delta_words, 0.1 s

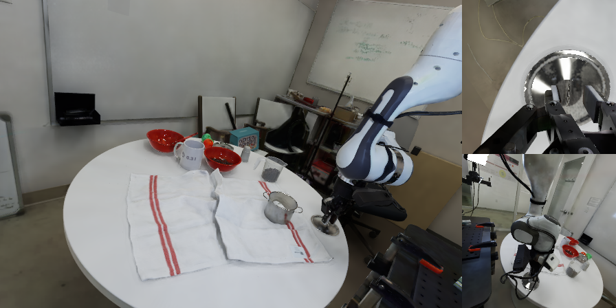R 456 444 626, 0 100 0, -93 0 -36, 28. Camera 473, 10 41 91, 97 -25 0

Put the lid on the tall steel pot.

R left 2 down 9 away 6 tipaway 0 open 1
